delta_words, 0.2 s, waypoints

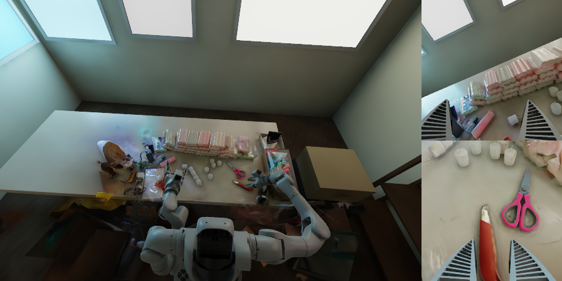R 323 1257 599, -44 85 29, 54 -1 84, 56. L -187 989 583, -3 38 93, 90 41 -14, 119. Camera 1327, 2 78 63, 100 -3 0

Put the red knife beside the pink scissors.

R left 2 down 6 near 8 ccw 2 open 2 L close 1
